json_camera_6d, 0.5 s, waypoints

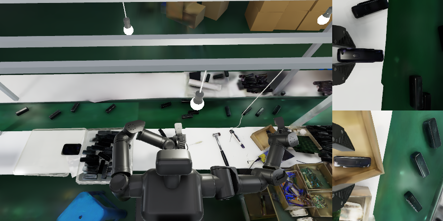R 822 174 1364, 23 8 97, 95 -25 -20, 64. L 93 206 1395, -5 7 100, 100 -7 5, 27. Camera 1341, 0 -52 -85
{"right": {"position": [0.822, 0.174, 1.364], "rotation": [-0.231, -0.964, 0.129, 0.946, -0.254, -0.200], "gripper": 0.064}, "left": {"position": [0.093, 0.206, 1.395], "rotation": [-0.079, -0.994, 0.069, 0.996, -0.075, 0.054], "gripper": 0.027}}

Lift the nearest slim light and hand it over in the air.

{"right": {"position": [0.822, 0.170, 1.358], "rotation": [-0.232, -0.964, 0.129, 0.946, -0.254, -0.201], "gripper": 0.076}, "left": {"position": [0.142, 0.172, 1.357], "rotation": [0.151, -0.983, -0.101, 0.965, 0.169, -0.198], "gripper": 0.015}}
